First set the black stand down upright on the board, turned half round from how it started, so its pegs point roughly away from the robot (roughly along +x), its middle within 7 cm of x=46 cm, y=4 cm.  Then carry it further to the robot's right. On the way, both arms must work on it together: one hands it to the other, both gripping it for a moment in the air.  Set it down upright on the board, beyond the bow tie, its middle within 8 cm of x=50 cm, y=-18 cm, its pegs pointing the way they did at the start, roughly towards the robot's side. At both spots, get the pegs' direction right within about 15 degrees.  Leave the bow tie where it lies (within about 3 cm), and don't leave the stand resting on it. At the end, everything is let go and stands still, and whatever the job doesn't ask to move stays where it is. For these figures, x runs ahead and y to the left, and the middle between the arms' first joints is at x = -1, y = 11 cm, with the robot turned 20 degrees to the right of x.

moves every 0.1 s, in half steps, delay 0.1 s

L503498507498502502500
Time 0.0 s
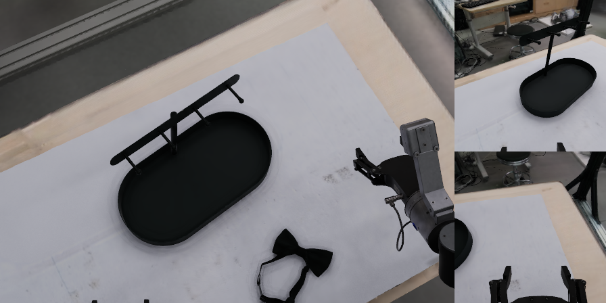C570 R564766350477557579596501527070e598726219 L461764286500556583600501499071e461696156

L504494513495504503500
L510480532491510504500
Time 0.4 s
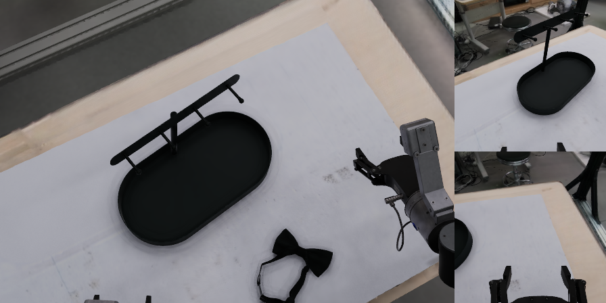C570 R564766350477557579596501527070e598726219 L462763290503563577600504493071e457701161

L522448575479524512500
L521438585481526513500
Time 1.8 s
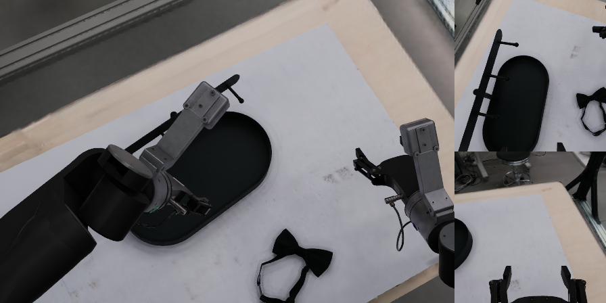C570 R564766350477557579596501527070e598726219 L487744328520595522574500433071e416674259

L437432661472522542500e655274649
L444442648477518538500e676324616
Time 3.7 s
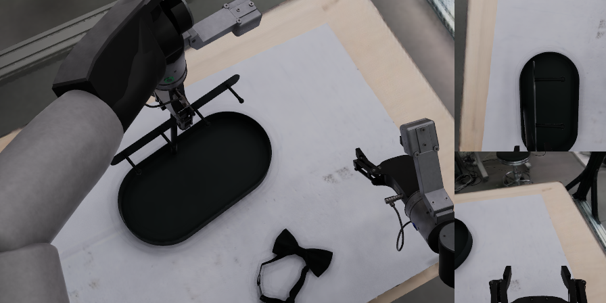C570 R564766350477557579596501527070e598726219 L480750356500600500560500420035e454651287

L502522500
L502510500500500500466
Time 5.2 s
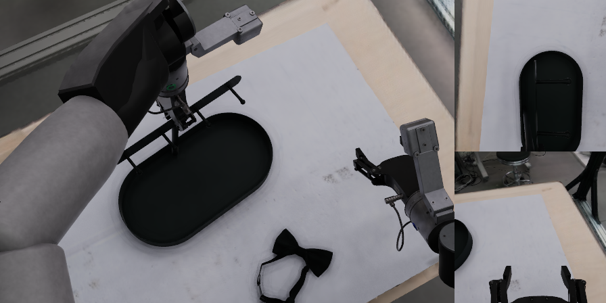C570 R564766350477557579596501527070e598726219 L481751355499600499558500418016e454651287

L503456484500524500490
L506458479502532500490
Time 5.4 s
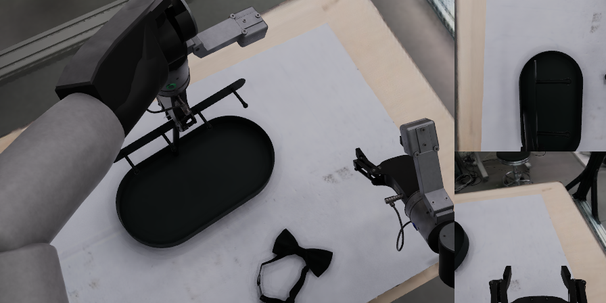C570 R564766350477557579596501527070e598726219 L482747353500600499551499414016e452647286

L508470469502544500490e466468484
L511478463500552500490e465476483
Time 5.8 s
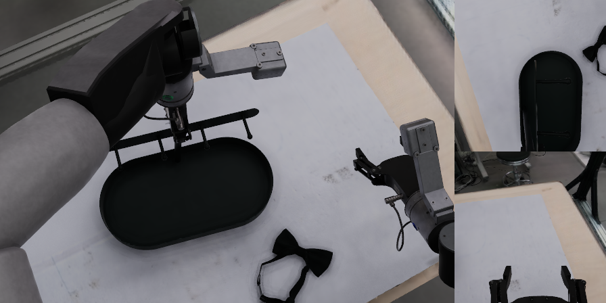C570 R564766350477557579596501527070e598726219 L485744346500600500513500401016e447642283

L512492459500572500490
L508494459502572502490
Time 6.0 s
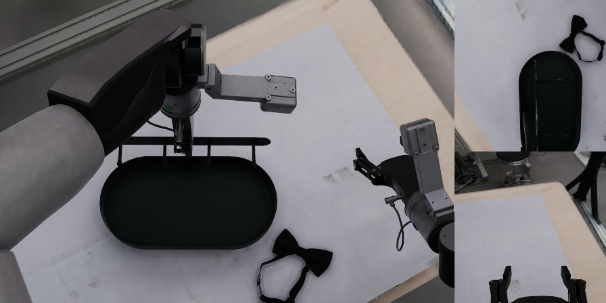C570 R564766350477557579596501527070e598726219 L486743341500600500486500401016e446639282

L512494459500574500490e474496487
L511494461498574500490e472504489
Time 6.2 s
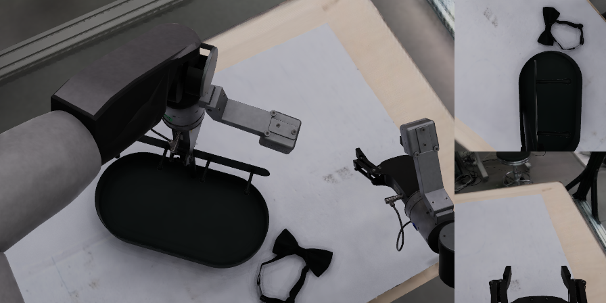C570 R564766350477557579596501527070e598726219 L487743337498600500457499410016e444638281

L515496466498570498490
L516496466500572498490
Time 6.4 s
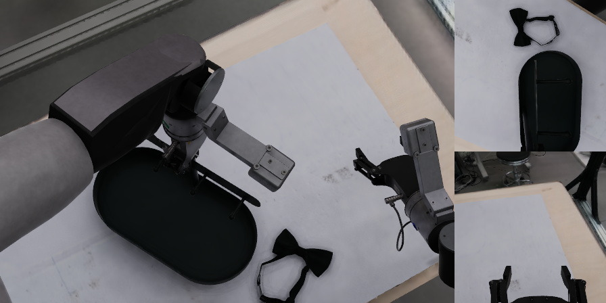C570 R564766350477557579596501527070e598726219 L489743333499600499435499424016e442638280

L511494472500572498490
L507494475500572500490
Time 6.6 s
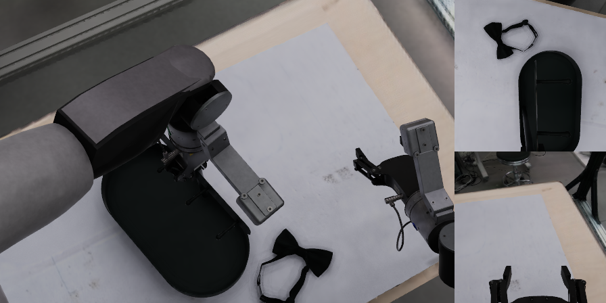C570 R564766350477557579596501527070e598726219 L491743330500600500416500445016e442636280

L506496479500574500490e485510495
L506496481500574500490e482518497
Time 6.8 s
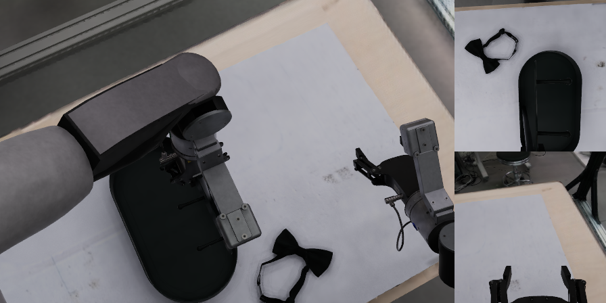C570 R564766350477557579596501527070e598726219 L491743327498600500404498472016e441637279

L512496482501570496490
L513496484501572496490
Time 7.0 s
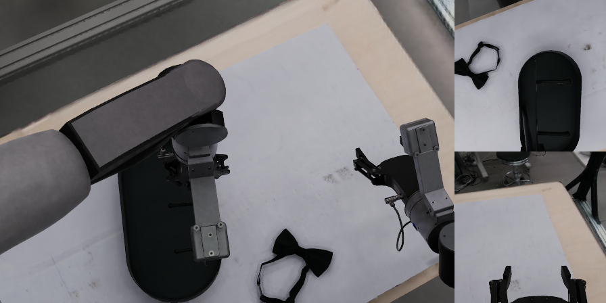C570 R564766350477557579596501527070e598726219 L491743325499600500400499499016e440638279

L507494487500574498490
L504494489500572500490
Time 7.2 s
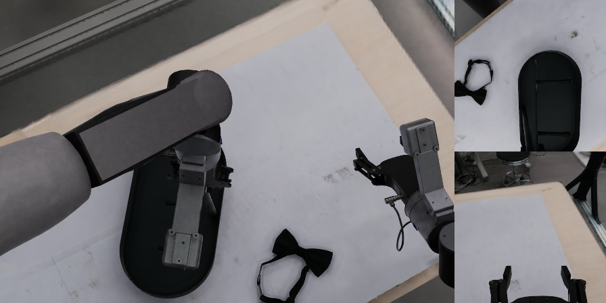C570 R564766350477557579596501527070e598726219 L492743324499600501404499528016e439640279

L507500493498566500490
L509508494498562498490
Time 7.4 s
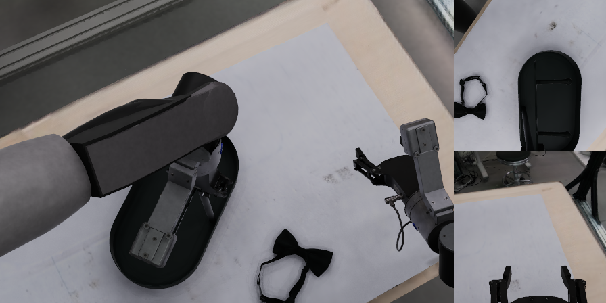C570 R564766350477557579596501527070e598726219 L492743323498600500415498552016e438643279

L509516498499552496490
L507520497499544496490
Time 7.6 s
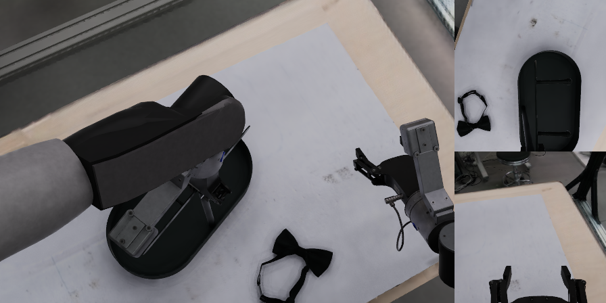C570 R564766350477557579596501527070e598726219 L492745323499600501427499569016e437647280

L505520497498532498490
L500522500500524500490e519484508
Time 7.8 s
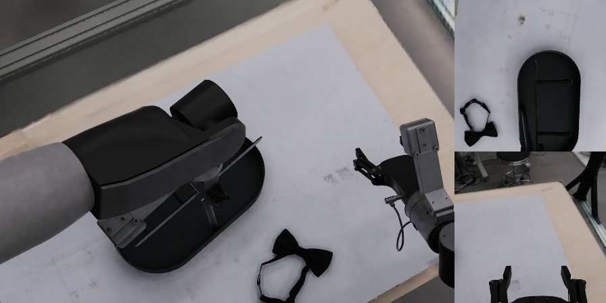C570 R564766350477557579596501527070e598726219 L493748323500600500437500578016e438648280

L502520500500516500490e523474508
L497512506502508502490
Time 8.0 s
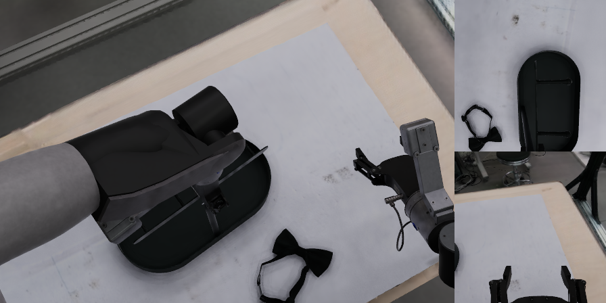C570 R564766350477557579596501527070e598726219 L493750322501600499442502582016e439647281

L494510509
L497508504e518476503
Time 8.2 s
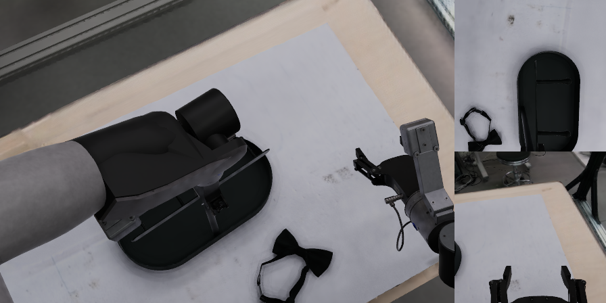C570 R564766350477557579596501527070e598726219 L493751323500600500443500582016e441646281

L500508502e524468504
L493504507
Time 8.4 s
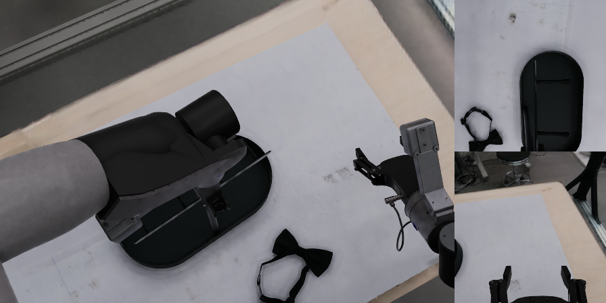C570 R564766350477557579596501527070e598726219 L494752322501600499443501582016e442644282

L493502505502500502540
L495502505502500500540
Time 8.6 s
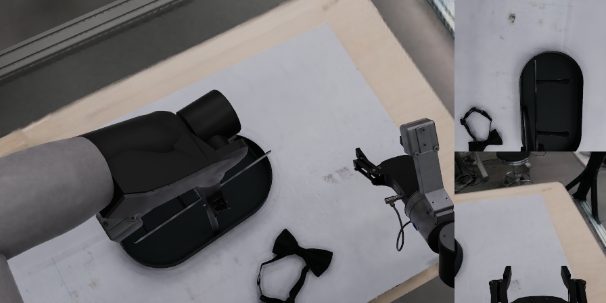C570 R564766350477557579596501527070e598726219 L493752323500600500443501582023e443643282

L497502504502500500532
L498500502500500500512
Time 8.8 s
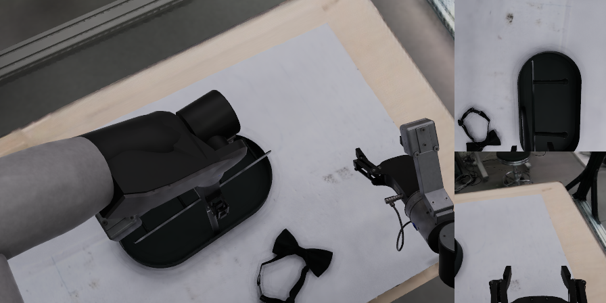C570 R564766350477557579596501527070e598726219 L493752323500600501443500582054e443643282

hold
hold
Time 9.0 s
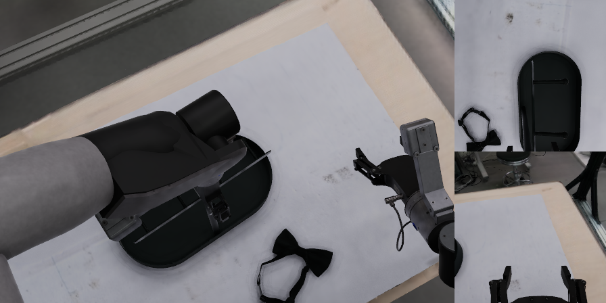C570 R564766350477557579596501527070e598726219 L493752323500600500443500582055e443643282

hold
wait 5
L500500500500500500460
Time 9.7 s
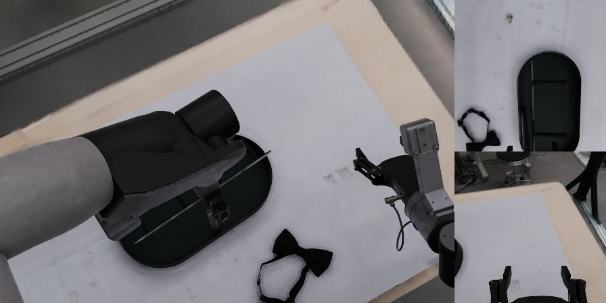C570 R564766350477557579596501527070e598726219 L493752323500600500443500582055e443643282

L500500500500500500460
L500500500500500500460
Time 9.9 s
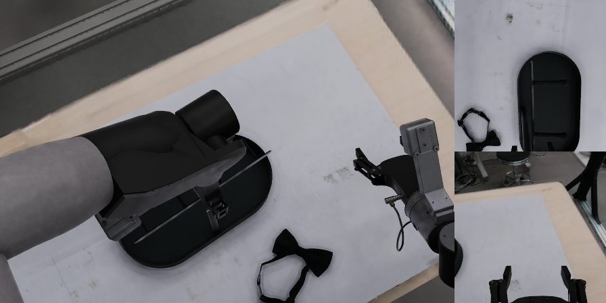C570 R564766350477557579596501527070e598726219 L493752323500600500443500582023e443643282

L500500500500500500477
L500500500500500500485
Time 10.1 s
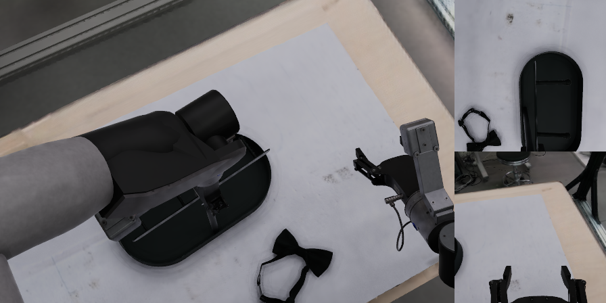C570 R564766350477557579596501527070e598726219 L493752323501600500443501582016e443643282

L500500500500500500485
L500500500500500500485
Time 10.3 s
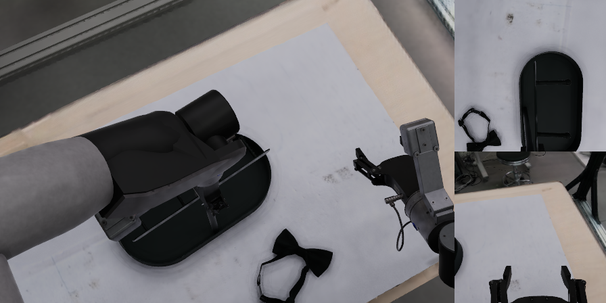C570 R564766350477557579596501527070e598726219 L493752323501600500443501582016e443642282

L500494500
L498488502
L500470502500492500490
L502456502502486500490e508456491
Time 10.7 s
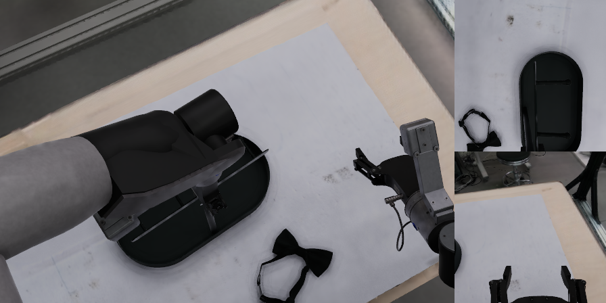C570 R564766350477557579596501527070e598726219 L492751322500600499441501581016e443641281

L505452505502478498490e512450490
L500454510502472502490
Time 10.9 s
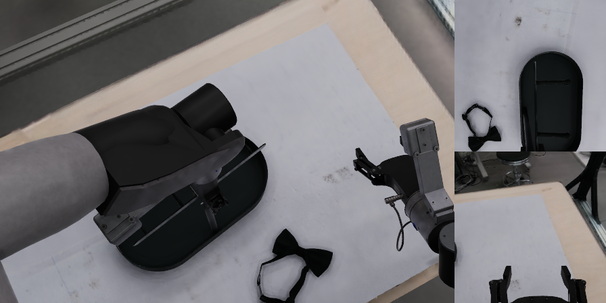C570 R564766350477557579596501527070e598726219 L493746322501600499434502575016e444637281

L498468512502462502490
L500480512502454500490
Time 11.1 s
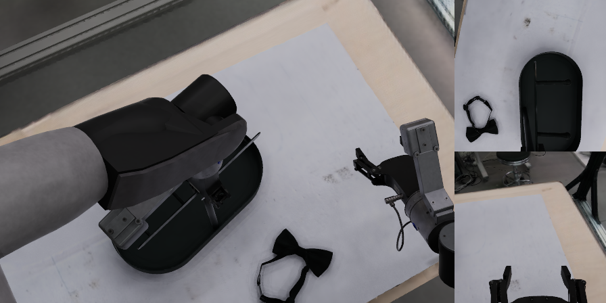C570 R564766350477557579596501527070e598726219 L493743322501600498424501565016e445634280

L499488514504444501490
L497492516504436503490
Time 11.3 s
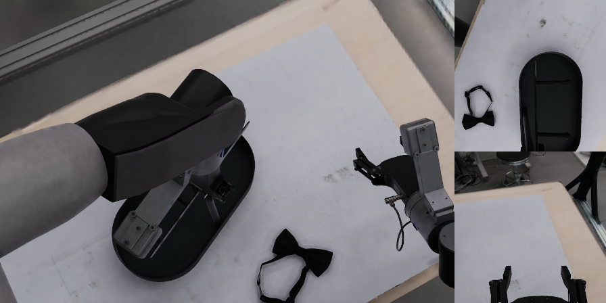C570 R564766350477557579596501527070e598726219 L493742323502600499412502547016e447631279

R494500499 L496494520501434504490e502500500
R491498496502498500500 L498496522502432502490e485518503
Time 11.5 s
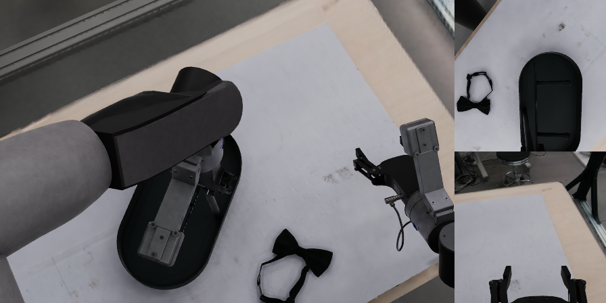C570 R564766350477557579596501527070e598726219 L492742325499600499403499523016e447630279

R477496492504496503500 L506498522502430498490
R467496490506494503500 L508496520500432498490
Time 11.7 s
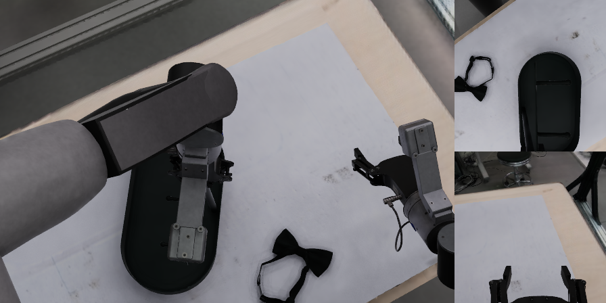C570 R562765349476555580596501528070e598726218 L493742327500600500400500496016e447631280

R450494484507492505500 L503496525500432500490e483530505
R441492481509490506500 L500496531502432502490e477540506
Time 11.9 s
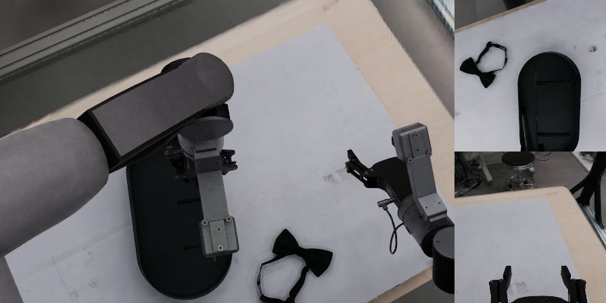C570 R558765348473553581595502531070e597726217 L492742329498600500404498471016e445633280

R429492476511488506500 L511498529501430496490
R423490475513488508500 L515496529501432496490
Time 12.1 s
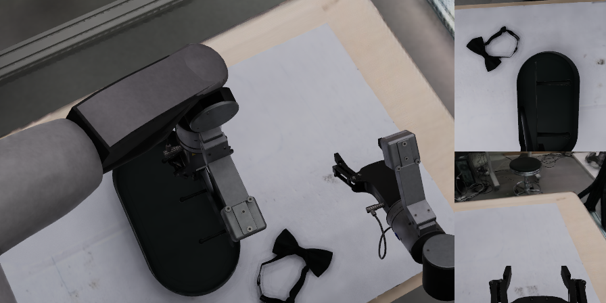C570 R551763347468548582594502535070e596726215 L493742332499600500416499446016e444636281

R419490475513488508500 L508496534502432498490
R419492475511488508500 L508496534502432500490
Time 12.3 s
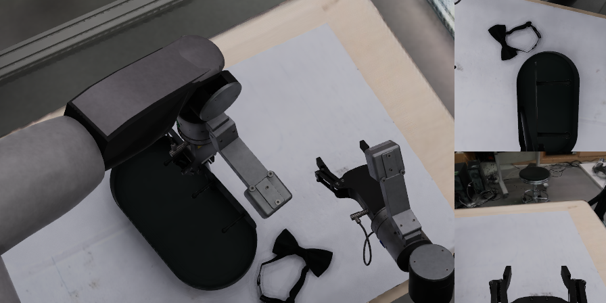C570 R543761344463543583592503539070e595726214 L493742335499600500433500426016e445638281

R419492477511486508500 L510496534500432500490
R418490481513486508500 L512496535500430498490
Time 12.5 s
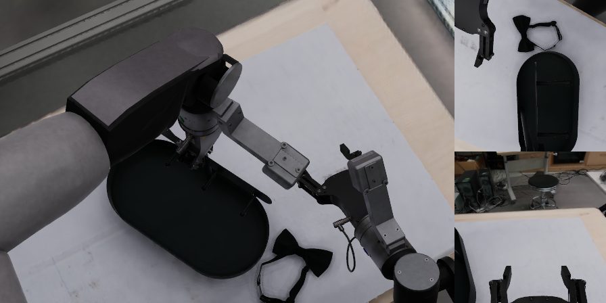C570 R535760342458538583590504544070e594726213 L493742338499600499454499411016e446639282

R417490484513488508500 L511496537502430498490
R417486488513488508500 L511496537502432498490
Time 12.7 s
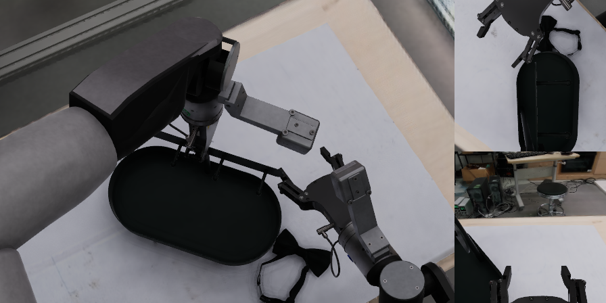C570 R526759340453532582588504548070e592727214 L493742342499600499480499402016e448641283

R420484493513488507500e497506526 L512496535502436498490
R423484496513488507500e498508532 L512496535502436498490
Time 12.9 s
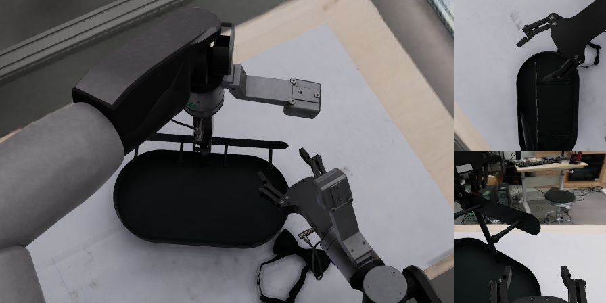C570 R518757339449527582586505551070e591727216 L493742345499600500505500400016e450644284

R433486502511488506500 L511496530500444498490
R444488508509490506500 L511496527500454498490
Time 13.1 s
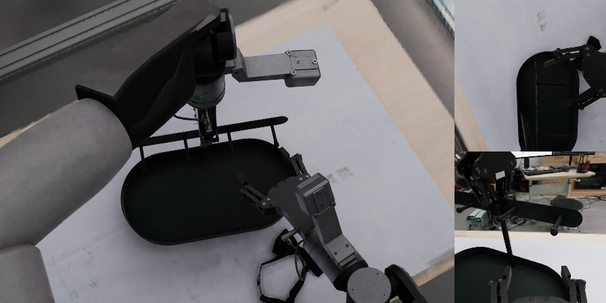C570 R511756339445523581583504555070e590728219 L494742348499600500527500404016e451646285

R455486512507492503500 L510498522500464498490
R465490512506494503500 L510496520502470498490
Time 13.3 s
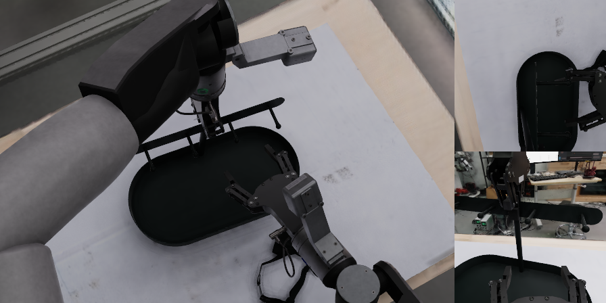C570 R507755340443520579581504558070e589729221 L494742350499600499540500408016e453648286

R476490510504496503500e507502528 L510496514502480498490
R484494507e514500525 L511496508500490498490
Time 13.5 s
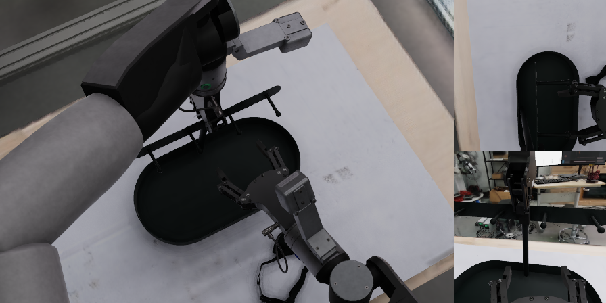C570 R504754341441518579581505559070e589729224 L494742352499600500548501412016e454650287

R493496505 L509496504
L507496503
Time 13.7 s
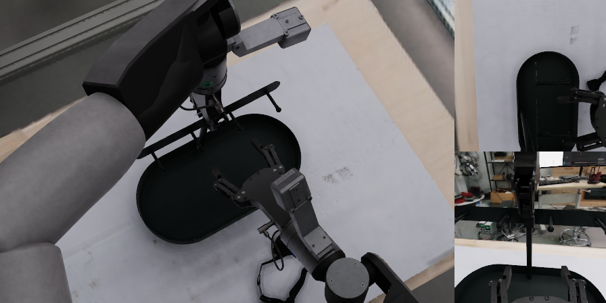C570 R503754342441518579580504559070e589729225 L494742352499600500549500413016e454650287

L508496501
L508496501
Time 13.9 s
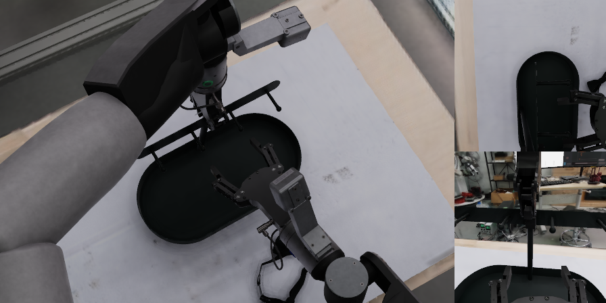C570 R503754342441518579580504559070e589729225 L494742352499600500550500413016e454650287

L508494501
L506496501
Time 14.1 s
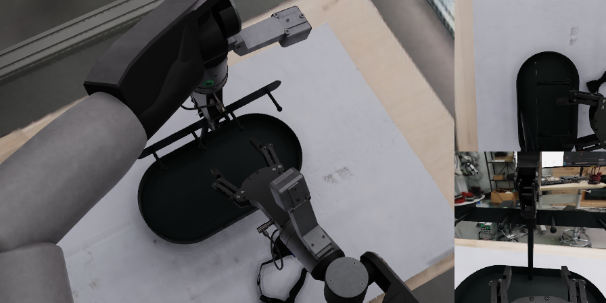C570 R503754342441518579580504559070e589729225 L495742352500600500549500413016e454650287

L502498502
hold
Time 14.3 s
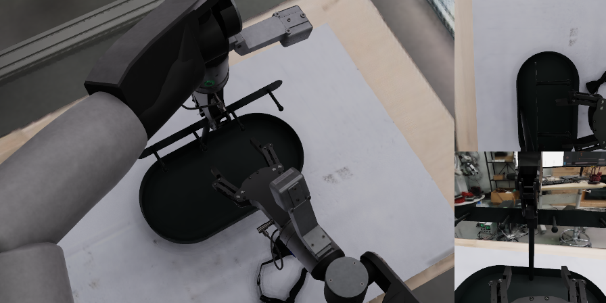C570 R503754342441518579580504559070e589729226 L495742352500600500550500413016e455650287

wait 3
R492500511
R482498521
R466494538502500500462
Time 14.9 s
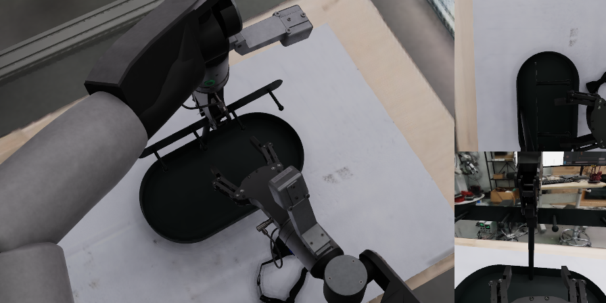C570 R502754344441518579580503559070e588729228 L495742352500600500549500413016e455650287

R456492551502500500462
R456490551502500502474e476500563
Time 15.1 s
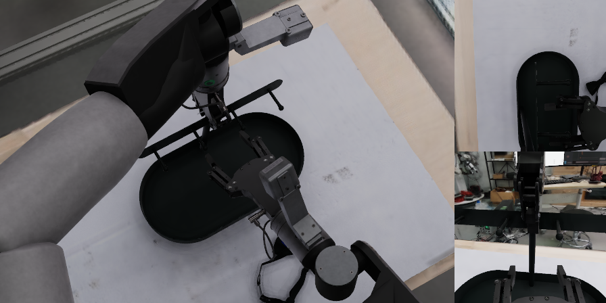C570 R498754348441518579580503559041e585730233 L495742352500600500549500413016e455650287

R461490546502500502492e484496562
R474492530
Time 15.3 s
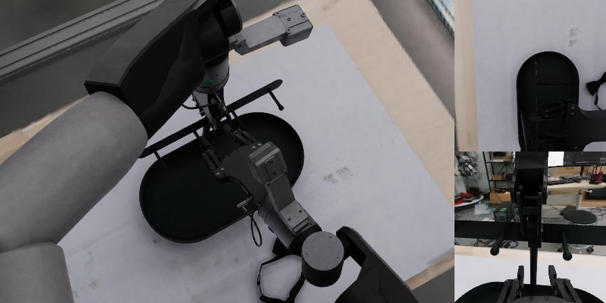C570 R494754353441518579581504559033e583729238 L495742352500600500549500413016e455650287

R484492519
R488494508500500500467
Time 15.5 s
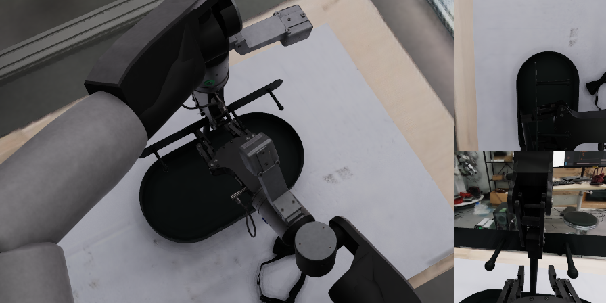C570 R492754355441518579580503559033e582729241 L495742352500600500549500413016e455650287

R493496503500500500467e502498511
R496496499500500502480e505498507
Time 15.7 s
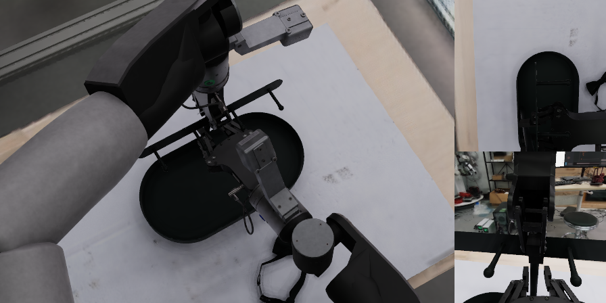C570 R491753355441518579581504559011e582729242 L495742352500600500549500413016e455650287

R500496502502500500490
R500498502502500500490
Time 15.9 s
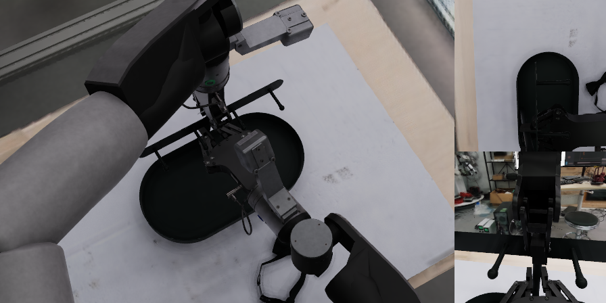C570 R491753355441518579580504559011e582729242 L495742352500600500549500413016e455650287

R502498502502500500490
hold
